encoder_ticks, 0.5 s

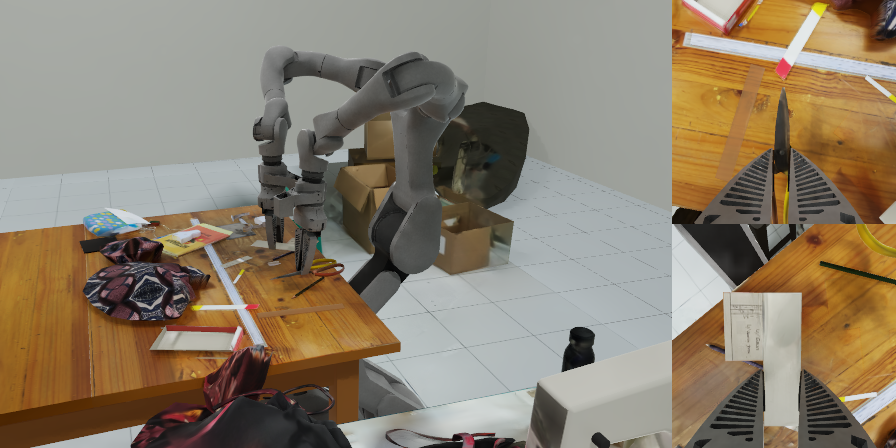R joints 20 -34 -120 -119 15 -26 63, 405 -54 70, 0 0 -100, 61 79 0, 46. L joints -41 52 145 -132 -168 5 56, 396 183 82, 12 2 -99, 17 -98 0, 19. Camera 872 1751 803, -32 -88 -34, -94 34 0
2281,1665,688,698,2214,1747,2759,46,1581,2635,3694,552,132,2104,2688,19

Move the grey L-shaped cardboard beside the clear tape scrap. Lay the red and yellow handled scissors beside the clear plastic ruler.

2275,1795,688,773,2193,1864,2749,39,1566,2645,3788,504,198,2045,2641,13
